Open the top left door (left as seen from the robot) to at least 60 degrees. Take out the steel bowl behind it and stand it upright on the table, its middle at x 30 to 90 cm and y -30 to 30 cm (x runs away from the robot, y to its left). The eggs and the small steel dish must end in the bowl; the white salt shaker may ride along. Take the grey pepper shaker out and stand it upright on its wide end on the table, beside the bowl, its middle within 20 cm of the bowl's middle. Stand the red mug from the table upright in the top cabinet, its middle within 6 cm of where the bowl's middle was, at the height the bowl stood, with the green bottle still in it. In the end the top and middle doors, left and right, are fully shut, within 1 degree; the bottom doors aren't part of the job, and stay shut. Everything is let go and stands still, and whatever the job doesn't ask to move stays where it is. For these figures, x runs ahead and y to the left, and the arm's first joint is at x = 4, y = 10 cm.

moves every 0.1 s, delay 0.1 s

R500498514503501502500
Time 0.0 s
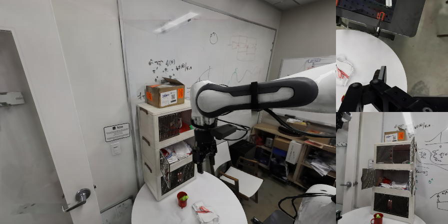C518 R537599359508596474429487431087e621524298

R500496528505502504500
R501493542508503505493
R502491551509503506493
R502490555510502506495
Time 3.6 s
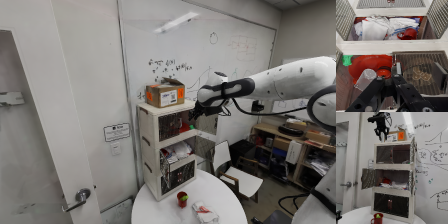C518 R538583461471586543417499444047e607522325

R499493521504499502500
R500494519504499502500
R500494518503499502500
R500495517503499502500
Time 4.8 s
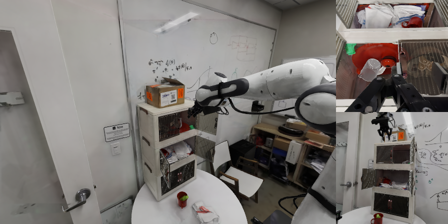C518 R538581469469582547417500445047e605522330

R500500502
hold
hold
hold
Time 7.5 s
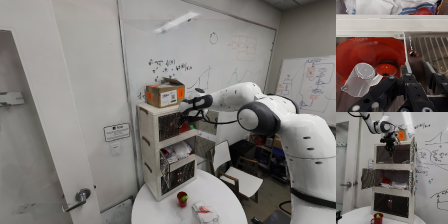C518 R520607497470584544418500443022e586539361

R500502497499501500479
R500502497
R500502497
R500502497
R500502498
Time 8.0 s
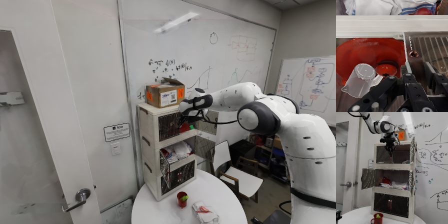C518 R520607496470585544417500444022e586539360

R504502487500506499490
R509502477500512499490
R513502464500519500490
R516502454501522500490
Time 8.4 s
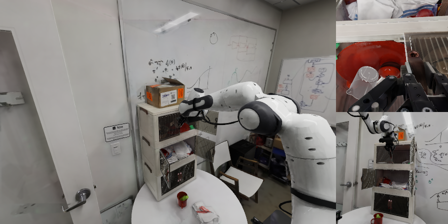C518 R522607494475586545412500452022e587537357

R514501448501524501490
R511501444502524501490
R507501443502524501490
R503501442502523502490
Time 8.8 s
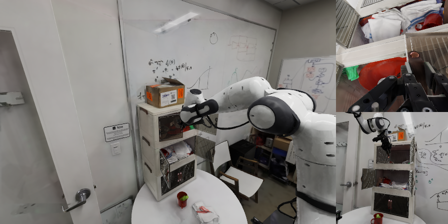C518 R526607483489586550403501476022e588531348

R498501442502522502490
R494501441501522502490
R489501442500522502490
R485501443500522502490
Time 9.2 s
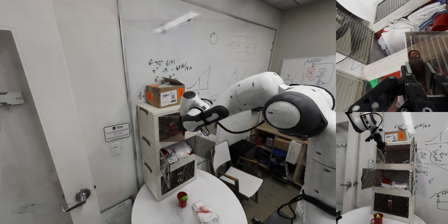C518 R526607467505585553400501508022e591527339

R480501446500522501490
R477501448500521501490
R473501452500521501490
R471501457499521501490
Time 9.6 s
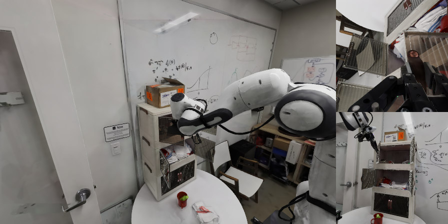C518 R522607453517584551405500532022e591526335

R468501462499522500490
R468501467499523499490
R466501471498524498490
R463501472497524499490
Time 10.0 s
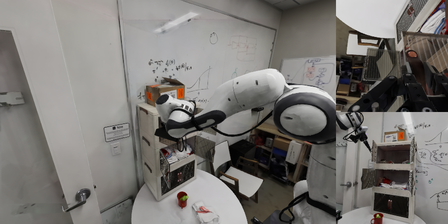C518 R513607441528584547416498554022e585527334

R460502475497524500490
R458502477497524500490
R467502484497516500519
R477502490496509500519
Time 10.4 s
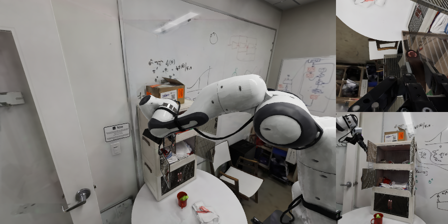C518 R504607434539583539432498574022e575532337

R485502495496503501519
R490501499496500501509
R493500501497499502500
R493501501497499502500
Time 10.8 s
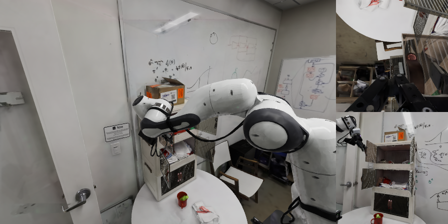C518 R501607432542583536437499578041e570535338

R495501501497498501500
R497501502497498500500
R498501502498498499500
R499501502
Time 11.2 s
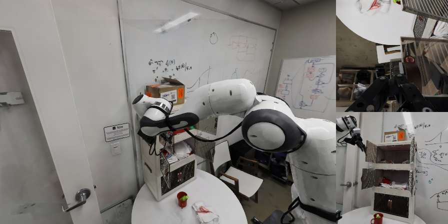C518 R499608432541585534438499578040e569535338

hold
R489499492
R477497483500499500500
R488496472500492504500
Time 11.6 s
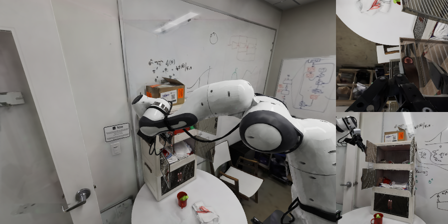C518 R497608431541585533437500577040e569536338

R503497466500486507500
R524497465499482510500
R543497465499479512500
R545496470500482511500
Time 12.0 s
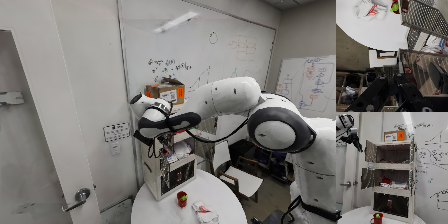C518 R496607425531588536427498568040e575531334

R552499476499483512500
R554504482499482514500
R548507487499485513500
R548510495498487513500
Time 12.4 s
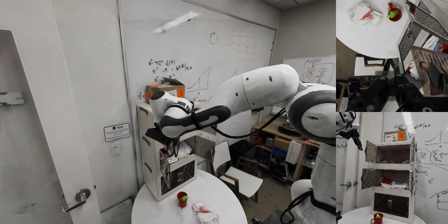C518 R508606423516591537418491557040e593524328

R546511500496489514500
R544513506495490515500
R532511502496493512500
R529510506496493511500
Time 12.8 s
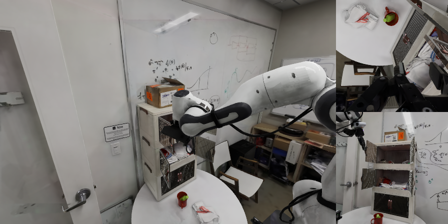C518 R519608427504594534416485552040e604522326

R525510509496493510500
R526511517496493511500
R521509513497495509500
R517508518499495509500
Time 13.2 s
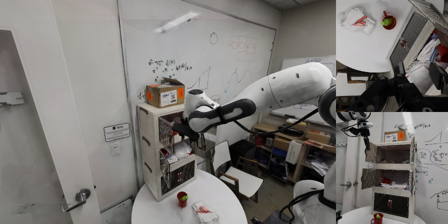C518 R528610434495595529415480548040e608522326

R511508524501494510500
R510510531502493510500
R508511525502495508500
R502510530503495508500
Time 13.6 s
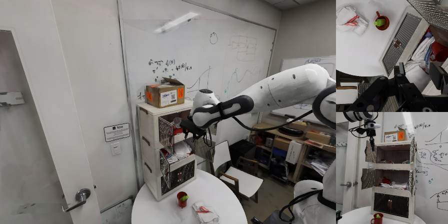C518 R532611442484595528414473544040e608522328

R495507535505494509500
R492505543506493511500
R494505534506495508500
R493505537506496508500
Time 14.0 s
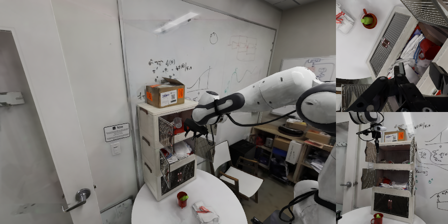C518 R533612452472592529415463538040e604523332

R491504539506495510500
R490504545506494512500
R495504538505496508500
R497506541504496508494
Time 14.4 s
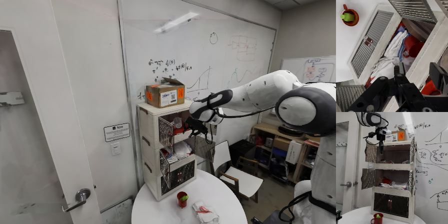C518 R530612464458585531419449530040e596526338

R494506541503495509494
R493506542502494511500
R495506535501495508500
R496506531500496507500
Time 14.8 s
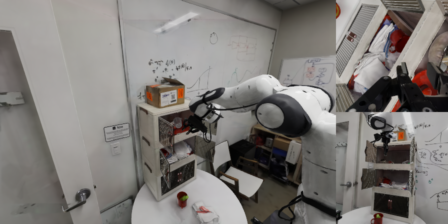C518 R528612476448579531423440524034e589529345

R496506526499496506500
R496505523498497506500
R498505520498497506500
R499505517498498505500
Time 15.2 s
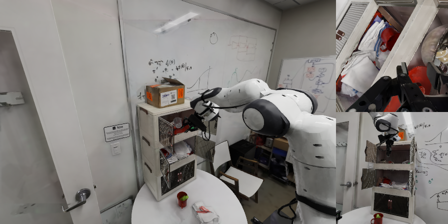C518 R526612483441576528427435520034e585534352

R500505514498499504500
R501505512498499503500
R501505511498499503500
R501505510498500503500
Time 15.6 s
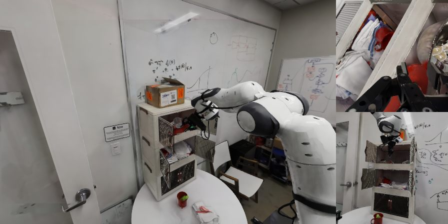C518 R525613486438574526428433519034e584536355

R502506509498500503500
R503506506
R503506503
R504505501
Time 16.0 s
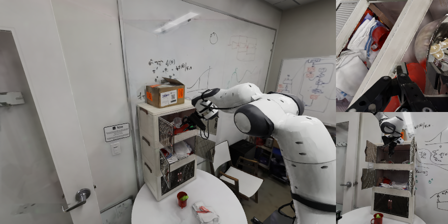C518 R524613489435572525430431518034e584538358

R504505499
R504504499
R505505499
R505504499
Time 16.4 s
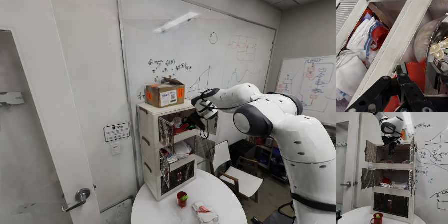C518 R524613489435572525430431518034e584538359

R504504498
R502502497
R500501497
R500501497
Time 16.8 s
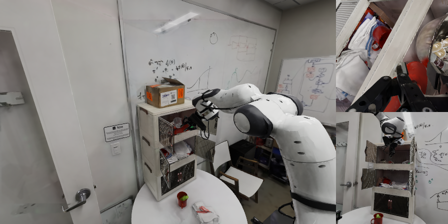C518 R525614490435572525430431518034e584539359

R501501497
R501501497
R501500498
R501499498
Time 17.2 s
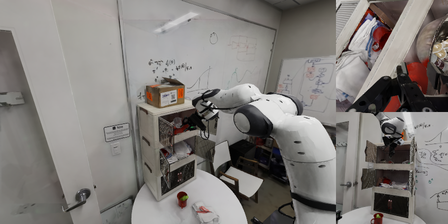C518 R525614489435572525431431519034e584539359

R501499498
R501499498
R501499498
R501498498
R501498499
R501498499
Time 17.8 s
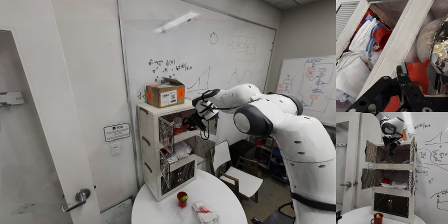C518 R525614489435572525431431520034e584539359

R500499499
hold
hold
hold
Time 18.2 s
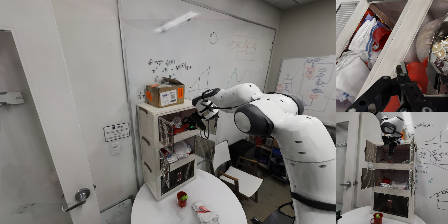C518 R525614489435572525431431520034e584538359

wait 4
R491503506500500501500
R481506512500499502500
R468510519500499503500
R459513528500498504500
R465513529500499504500
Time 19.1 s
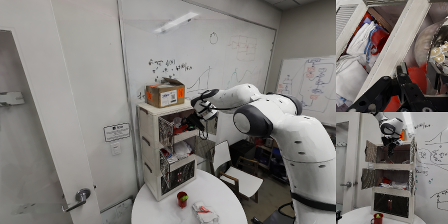C518 R519615489434572523431430519034e583540360

R464515534499499505495
R462515536499498505495
R468511532499498505500
R465512531499498506500
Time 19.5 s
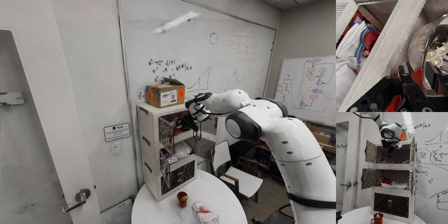C518 R511618494433571523432429519029e579546365

R462514530499497506500
R462516527499497506500
R465518525499497505500
R470519521499498505500
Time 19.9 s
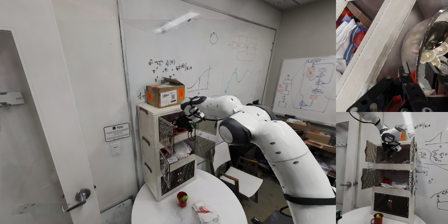C518 R502621499431569522433428518029e575554371

R474518518499498504500
R477517516499498504500
R479516515499498504500
R484512513499499504500
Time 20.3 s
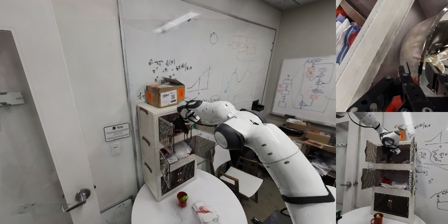C518 R496626502431569521433428518029e573561375

R488508511499499504500
R492505510499499504471
R493502509500499504471
R494502507500499504475
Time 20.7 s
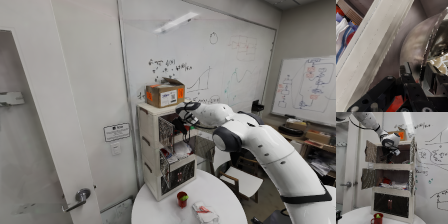C518 R494628503431569521433428518020e572564377

R494503506499499504486
R493501506500498504492
R494498504500498503492
R496497503501498501492
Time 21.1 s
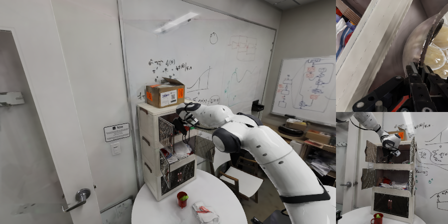C518 R494629504429568520435426520008e572566378

R497497501
R499497500
R499497499
R500497498
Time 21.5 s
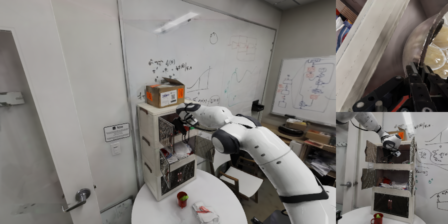C518 R493629505428567520436426519008e572568379

R507490494501501501492
R514482491501503502492
R522474486501506503492
R531468482501509503492
R540467477501512502492
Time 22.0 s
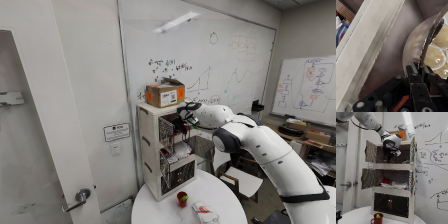C518 R495626505428566522437424519008e573565378

R545469471501513502492
R536480471500510501492
R539485467500510500492
R543488465500511500492
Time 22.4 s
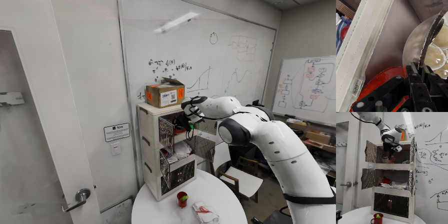C518 R503617503428563529442422524008e576553371

R540491468500510499492
R541491462499508499492
R542491456499506498492
R543491454499505498492
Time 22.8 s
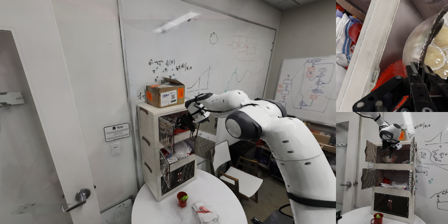C518 R513614497431563534444423529008e581543363

R544492450499503498492
R545492447499502497492
R545494446499501496492
R546495445499500495492
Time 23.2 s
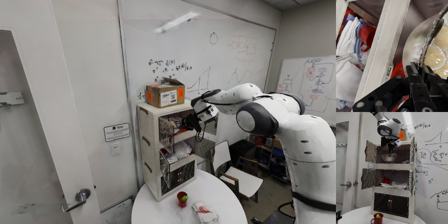C518 R523612489432564535444423531008e587535355

R546496445499498495492
R546498445499497495492
R545499448499496495492
R540500451499495496492
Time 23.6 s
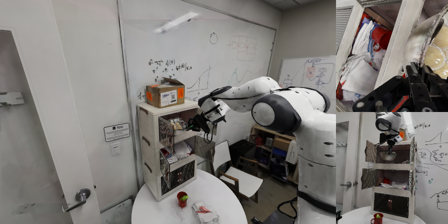C518 R533611480433567534441425531008e593530348

R535501456499495497492
R529501461498495498492
R525501465498495498492
R521501469499495498492
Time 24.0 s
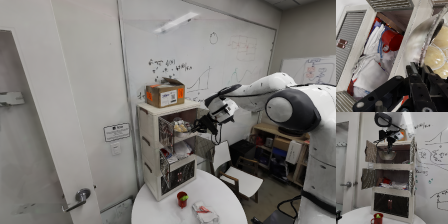C518 R542611472434569530437427529008e599526342

R518501473499496498492
R517501475499497498492
R516501476499497498492
R516501477499497499492
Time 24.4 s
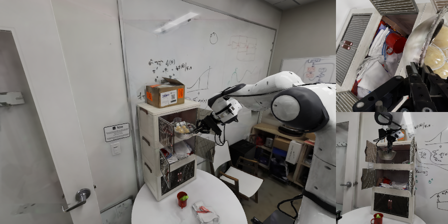C518 R546611469434570528436428527008e602525340

R516501477499497499492
R514501478499497499492
R512500480
R509500482
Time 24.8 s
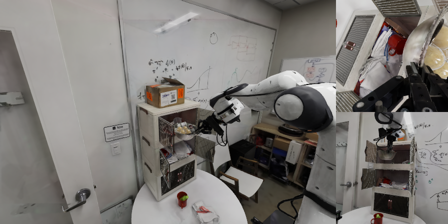C518 R547611467434570527435429527008e603525339

R508500483
R508501484
R508501484
R507500486
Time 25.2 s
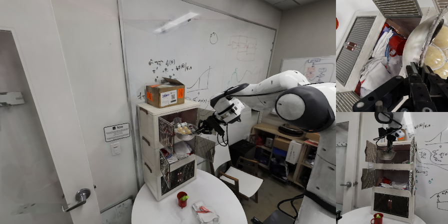C518 R548611466434571526434429526008e604524338

R505499489
R502498493
R500499497
hold
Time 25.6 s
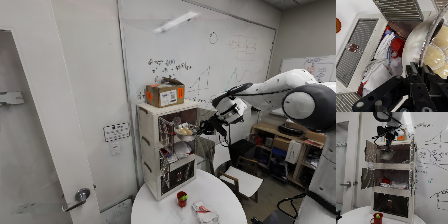C518 R550611462434571525434429526008e606524336

R498502503
R498502504
R498502504
R499502504
R500502504
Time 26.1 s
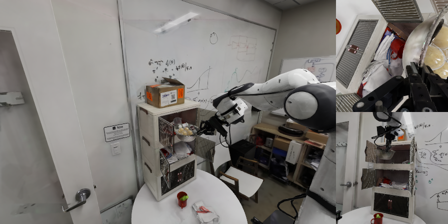C518 R550610462434570525434429526008e606524335

R500502504
R500502504
R500501504
R500500504
R500499504
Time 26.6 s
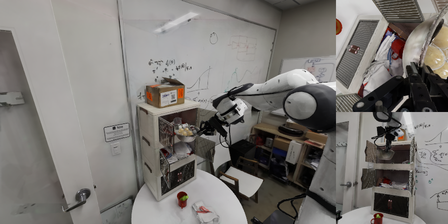C518 R550611462434571525434429526008e606524336

R499498504
R499499503
hold
hold
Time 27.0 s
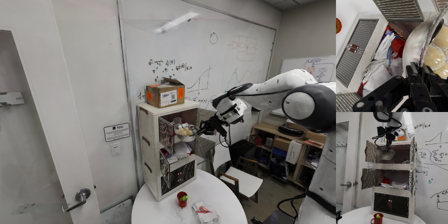C518 R550611463434571525434429526008e605524336

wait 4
R509508496500497500492
R518518491500493499492
R527528487500490499492
R532535483499488499492
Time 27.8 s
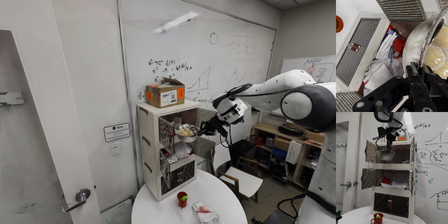C518 R553614463434572523432430523008e605524338

R534538480498487499492
R525528483499490500492
R523528484499491500492
R522529483499491500492
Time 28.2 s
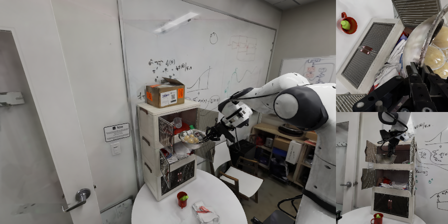C518 R562624460434574517428432517008e604525342

R525533482499490501492
R522528484499492501492
R523530485499494501492
R522532486499495502492
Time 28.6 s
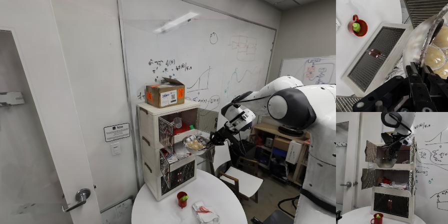C518 R569632458435575513426434513008e604527345

R523535485499495503492
R519529487499496503492
R520531489499497503492
R520532490499497503492
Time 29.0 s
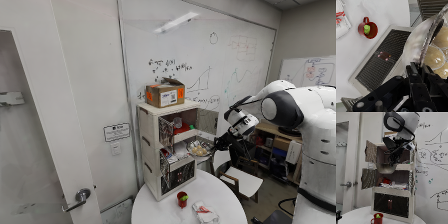C518 R577643455436576510425435510008e602529351

R522535489499498504492
R517528490499498504492
R519530491499499504492
R519531492500499504492
